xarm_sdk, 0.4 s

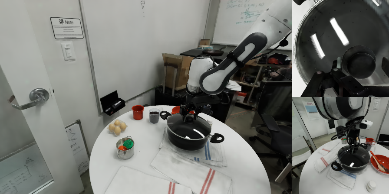R 632 -143 146, -1 4 -100, 60 80 2, 70. Camera 446 528 617, 53 -72 -45, -80 -60 1
arm.set_servo_cartesian([632.1, -142.8, 145.9, 178.6, -2.0, 143.5])
arm.set_gripper_position(668)

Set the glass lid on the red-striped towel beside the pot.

arm.set_servo_cartesian([634.8, -147.1, 142.5, 179.7, -0.4, 144.0])
